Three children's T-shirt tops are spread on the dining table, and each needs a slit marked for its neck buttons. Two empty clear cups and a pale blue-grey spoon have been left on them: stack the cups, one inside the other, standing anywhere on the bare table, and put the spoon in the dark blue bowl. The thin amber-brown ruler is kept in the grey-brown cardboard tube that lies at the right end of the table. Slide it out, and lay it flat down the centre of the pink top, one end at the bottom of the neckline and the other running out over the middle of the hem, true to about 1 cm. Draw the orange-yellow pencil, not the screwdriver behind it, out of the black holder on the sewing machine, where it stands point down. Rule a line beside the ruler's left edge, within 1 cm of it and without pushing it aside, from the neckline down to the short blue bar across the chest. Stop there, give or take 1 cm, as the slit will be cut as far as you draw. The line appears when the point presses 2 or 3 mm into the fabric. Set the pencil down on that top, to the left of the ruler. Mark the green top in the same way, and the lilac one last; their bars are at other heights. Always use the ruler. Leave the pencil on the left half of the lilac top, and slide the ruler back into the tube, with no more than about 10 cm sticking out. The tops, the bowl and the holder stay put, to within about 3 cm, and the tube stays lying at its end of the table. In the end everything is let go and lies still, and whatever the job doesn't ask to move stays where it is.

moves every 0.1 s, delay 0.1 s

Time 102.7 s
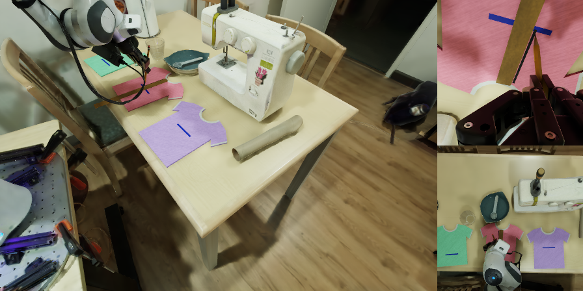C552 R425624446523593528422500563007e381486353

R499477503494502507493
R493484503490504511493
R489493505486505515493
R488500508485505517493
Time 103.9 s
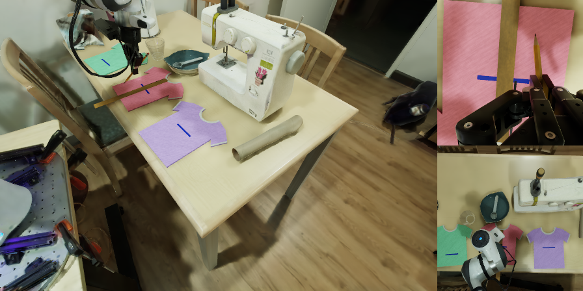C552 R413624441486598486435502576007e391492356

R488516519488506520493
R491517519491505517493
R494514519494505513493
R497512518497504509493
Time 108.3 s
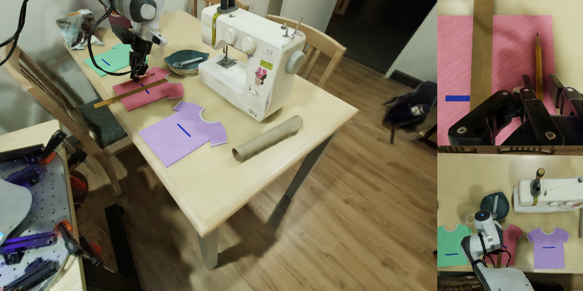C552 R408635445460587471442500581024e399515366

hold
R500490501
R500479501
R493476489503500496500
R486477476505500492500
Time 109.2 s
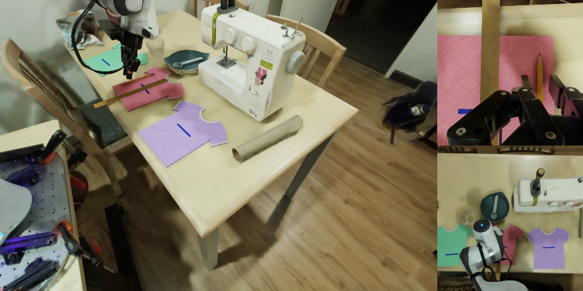C552 R404628440467591477441499581031e395500360

R482502462507501488534
R481500461507501487525
R482500462508501486516
R480501459509501484507
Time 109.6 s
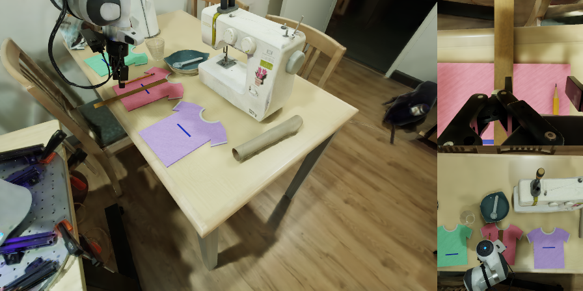C552 R398630430475595483441499581062e389489354

R483500468507501487500
R482499469507501488500
R484499473508501488500
R486500474508501488500
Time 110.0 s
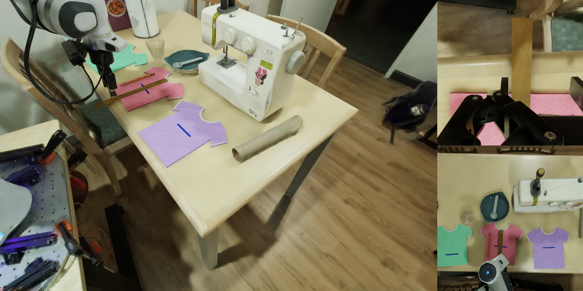C552 R392632418488599491441500581070e382480347

R486501477507500490500
R488499485506500492500
R492502493505500494500
R495505499504501496500
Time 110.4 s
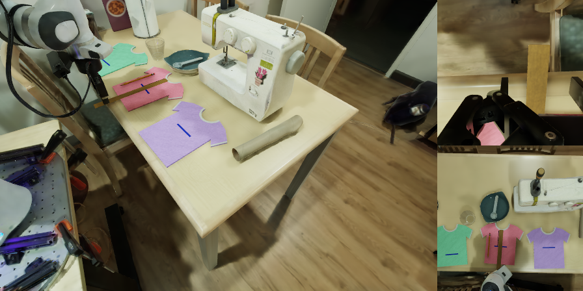C552 R388633410496600496441501581070e378477344

R497507503503501497500
R497509505502501498500
R497510507502500498500
R496512508502500498500
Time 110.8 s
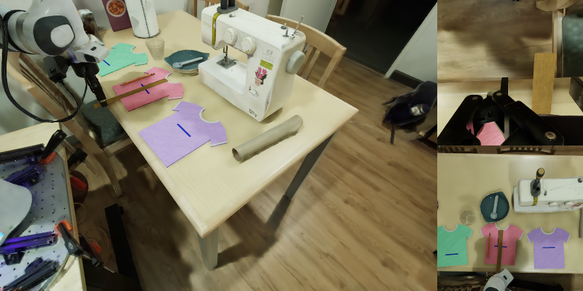C552 R388634407498600497441501581070e376476343

R496514508502500498500
R496514508
R497512509
R497509510
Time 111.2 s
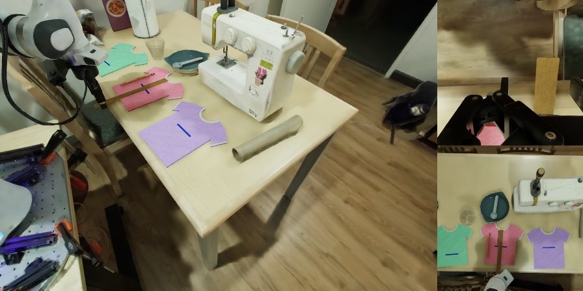C552 R387636407499600498441501581070e376477344

R498507511
R498506511
R498505510
R499505508
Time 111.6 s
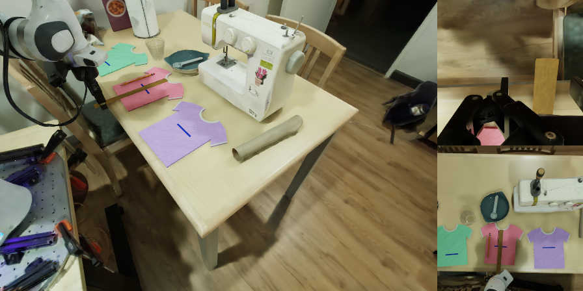C552 R387637407500600499441501581070e376478345

R500503507
R500502504
R500500502
hold
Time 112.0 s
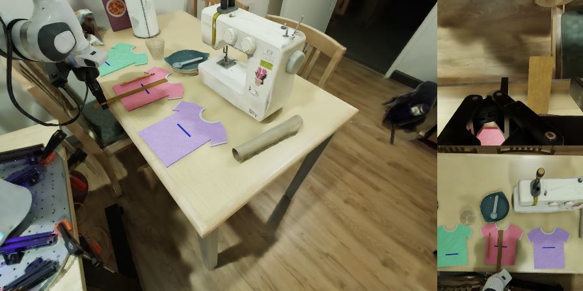C552 R387638409500600499442501581070e376479347

hold
hold
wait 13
R500499499500500500460
R500499498500500500460
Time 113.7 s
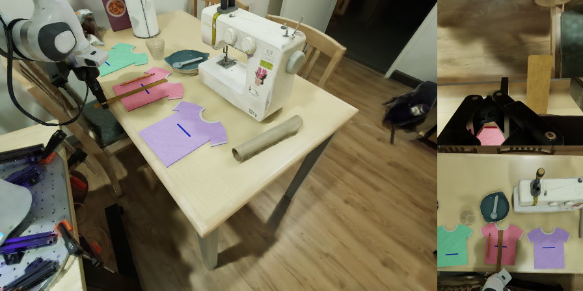C552 R387638409500600499442501581070e376479347

R500500498500500500460
R500500499500500500460
R500500500500500500460
R500500500500500500461
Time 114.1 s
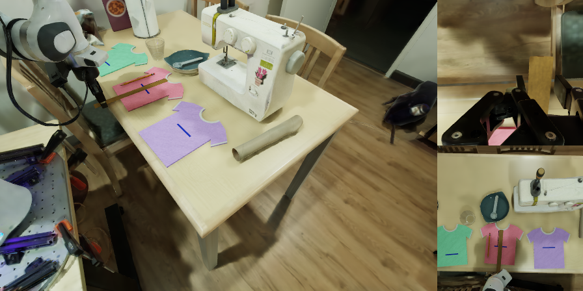C552 R387638409500600499442501581034e376479347

R500500500500500500471
R500500500500500500475
R500500500500500500475
R500500500500500500475
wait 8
R500494500
R500487500
R493480508
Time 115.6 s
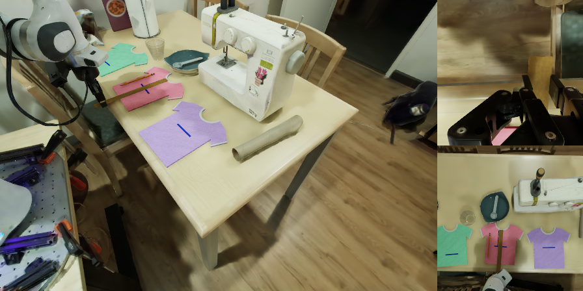C552 R387638409500600499442500581025e376478346

R486475515500499500490
R476480524500498500490
R470487533500497500490
R467495538499497500490
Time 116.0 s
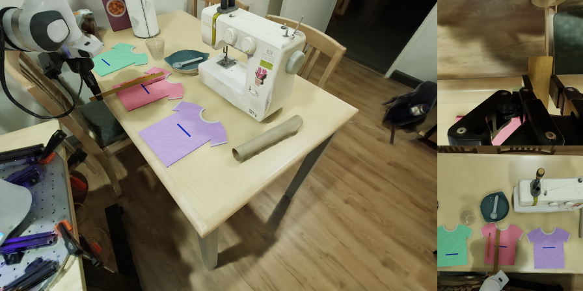C552 R383631413500600500440500580025e374476343

R476501530
R476505532499498500490
R476508535
R472510540499498500490
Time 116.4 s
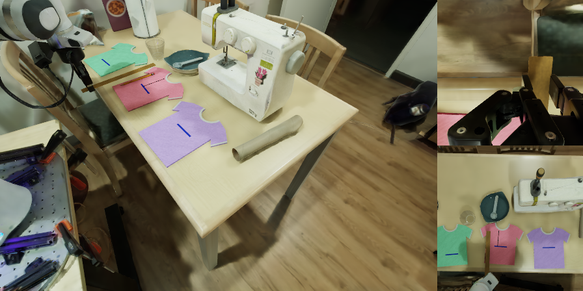C552 R374628421500600501438500578025e371476344

R477510534
R476511535498498501490
R475511537498498501490
R471511542498497500490
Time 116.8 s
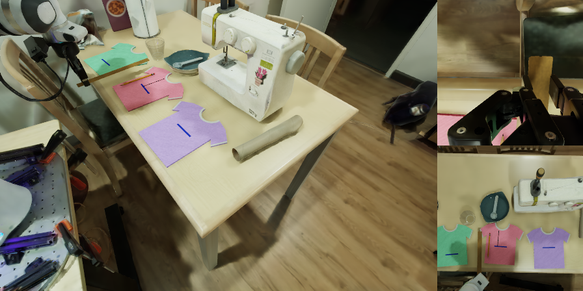C552 R367628429500600501436500577025e368479348

R477511535
R474512536
R473512537499498500490
R470512542
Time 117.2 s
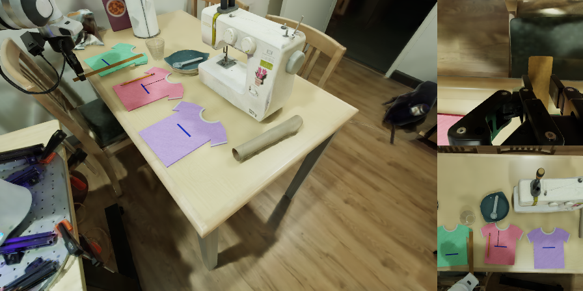C552 R359628438501600500434500575025e366483352

R476512534499498501490
R475513536
R474513537499498500490
R472513539499498500490
